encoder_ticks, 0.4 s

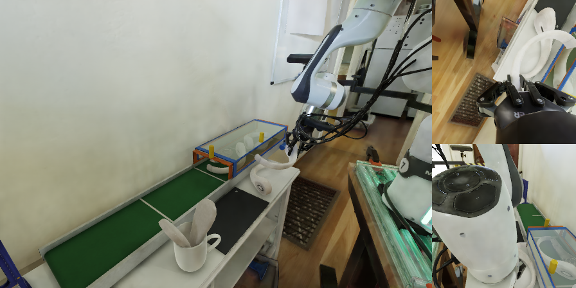R joints -80 30 26 -143 19 168 2, 299 -323 89, 21 18 -96, 95 21 25, 29. Camera 318 571 514, 33 -85 -42, -93 -36 0
1142,2394,2339,421,2261,3964,2069,29

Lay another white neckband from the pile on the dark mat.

1136,2376,2345,410,2266,3957,2074,0
